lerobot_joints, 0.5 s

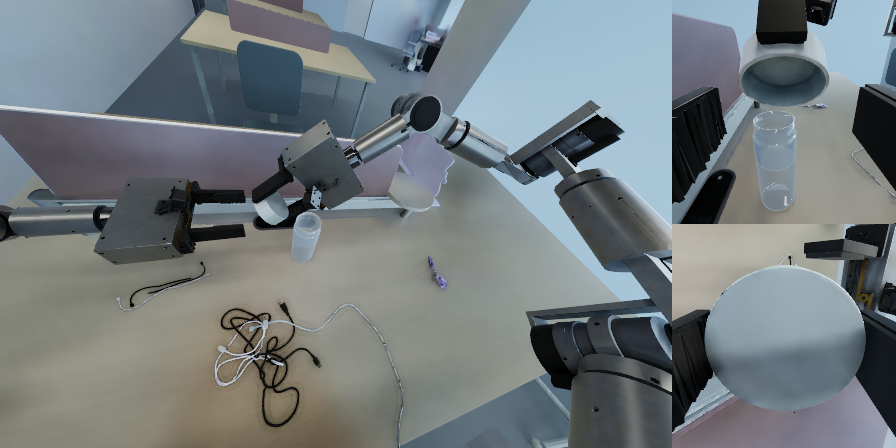R joints 50 42 4 -92 114 54 -115, 625 -26 260, 0 76 -65, 0 65 76, 68. L joints 12 58 -66 -102 -98 44 44, 622 42 244, 0 -100 -1, -100 0 0, 72. Base. Head -20 54. Camera 368 -13 547, 54 -33 -78, -26 -94 23
{"right_j1.pos": 50.3, "right_j2.pos": 42.2, "right_j3.pos": 4.0, "right_j4.pos": -91.9, "right_j5.pos": 113.6, "right_j6.pos": 53.7, "right_j7.pos": -114.6, "right_grip.pos": 95, "left_j1.pos": 12.3, "left_j2.pos": 58.5, "left_j3.pos": -66.2, "left_j4.pos": -102.0, "left_j5.pos": -98.4, "left_j6.pos": 44.3, "left_j7.pos": 44.4, "left_grip.pos": 100, "forward.pos": 0.0, "left.pos": 0.0, "turn_left.pos": 0.0, "pan.pos": -20.0, "tilt.pos": 54.3}

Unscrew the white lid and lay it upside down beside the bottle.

{"right_j1.pos": 50.3, "right_j2.pos": 42.2, "right_j3.pos": 4.1, "right_j4.pos": -91.9, "right_j5.pos": 113.7, "right_j6.pos": 53.7, "right_j7.pos": -114.6, "right_grip.pos": 85, "left_j1.pos": 11.0, "left_j2.pos": 58.6, "left_j3.pos": -65.3, "left_j4.pos": -102.0, "left_j5.pos": -97.8, "left_j6.pos": 43.7, "left_j7.pos": 43.3, "left_grip.pos": 100, "forward.pos": 0.0, "left.pos": 0.0, "turn_left.pos": 0.0, "pan.pos": -20.0, "tilt.pos": 54.3}
